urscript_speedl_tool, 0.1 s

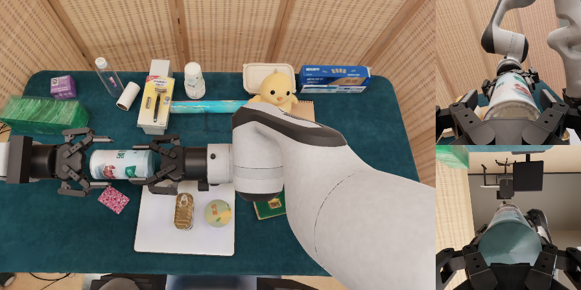R -171 564 179, -100 2 -1, 1 -1 -100, 63. L -230 550 179, 100 -1 0, 0 26 -97, 85. Camera 856, 1 93 37, 100 -1 0

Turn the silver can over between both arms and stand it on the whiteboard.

speedl(in_tool([-0.002, -0.001, 0.004, 0.00, 0.00, 0.00]), a=5) # right
rq_move(187) # right
speedl(in_tool([0.000, 0.000, 0.000, 0.00, 0.00, 0.00]), a=5) # left
rq_move(0) # left
